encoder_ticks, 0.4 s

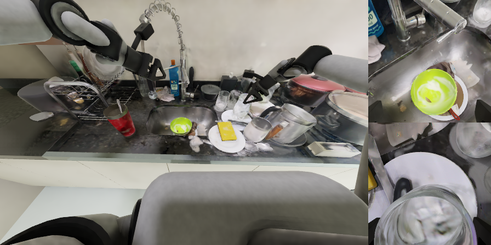R joints -50 72 -34 -108 26 40 -68, 530 -270 155, 18 42 -89, 91 -42 -2, 70. L joints -97 80 -76 -118 93 34 -10, 479 163 303, 63 -48 -62, -60 -80 0, 71. Torso joints 639. Base. Camera 64 58 461, 69 0 -72, -1 -100 0
1478,2866,1657,823,2347,2508,1276,70,947,2961,1183,700,3108,2434,1939,71,639,0,0,2048

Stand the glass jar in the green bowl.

1437,2736,1606,762,2304,2592,1276,29,947,2961,1183,700,3108,2434,1939,72,639,0,0,2047
